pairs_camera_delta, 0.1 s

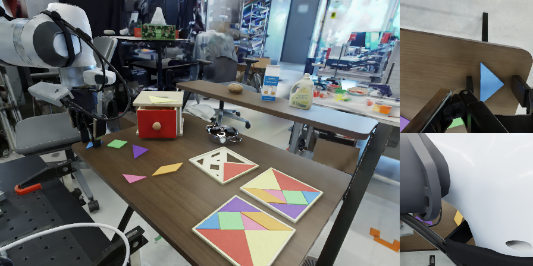R -316 25 664, -4 91 41, -83 -25 49, 52. Camera 318, 4 -91 -41

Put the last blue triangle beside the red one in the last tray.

position x=+0 y=-2 z=-1 rotation rx=+0.0 ry=-0.2 rz=+0.0 grip=+1
